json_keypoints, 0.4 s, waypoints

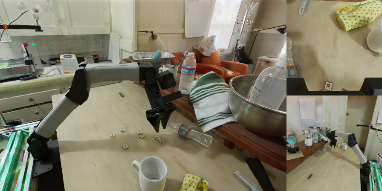R 450 -230 83, 5 -61 -79, -100 -5 -2, 36. Camera 125 -590 488, 48 74 -47, 85 -53 3
{"arm": {"points": [443.5, -157.0, 178.2, 477.7, -228.1, 83.6, 422.0, -231.1, 82.2]}}

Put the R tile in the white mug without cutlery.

{"arm": {"points": [456.9, -150.8, 143.1, 487.3, -222.1, 47.3, 431.8, -224.4, 47.5]}}
